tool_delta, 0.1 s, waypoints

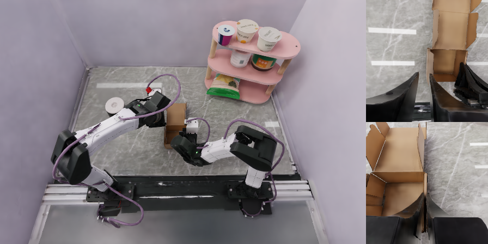R 44 886 456, -2 37 93, 100 0 2, 6. L -89 791 464, 7 82 56, 99 -12 5, 21. Camera 949, 2 86 51, 100 -3 0

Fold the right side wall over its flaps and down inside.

R499500501500500500494 L494496499498497502501
